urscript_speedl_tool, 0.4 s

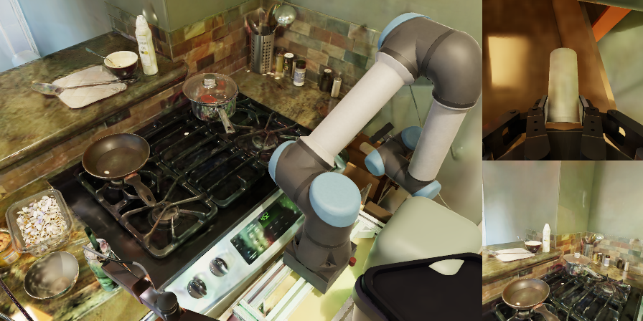R 528 950 1019, -4 81 59, 78 -34 52, 36. Camera 1052, 0 69 72, 100 0 0

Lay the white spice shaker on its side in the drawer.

speedl(in_tool([0.018, -0.007, 0.037, 0.01, 0.06, -0.04]), a=5)
rq_move(186)
